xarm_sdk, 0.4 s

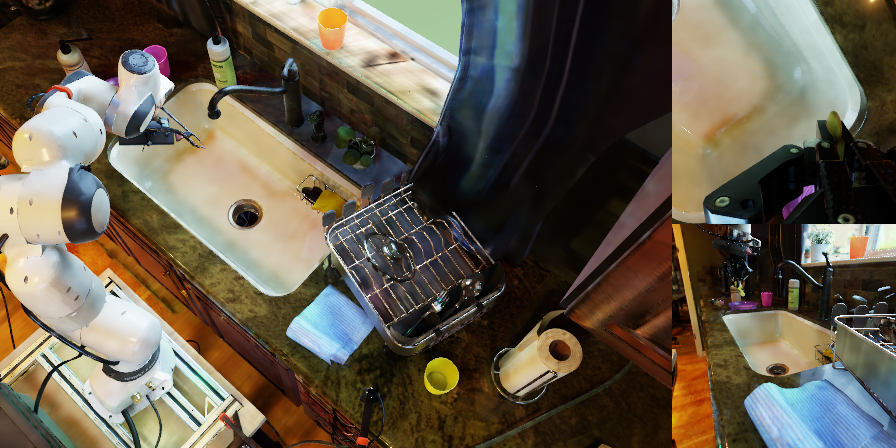R 372 385 161, -9 28 -96, -82 53 23, 8. Camera 45 -585 1409, 34 31 -89, 68 -74 1
arm.set_servo_cartesian([371.5, 384.8, 161.0, 166.7, 10.4, -125.5])
arm.set_gripper_position(74)

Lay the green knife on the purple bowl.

arm.set_servo_cartesian([379.4, 528.9, 103.5, 150.3, 17.1, -133.5])
arm.set_gripper_position(0)
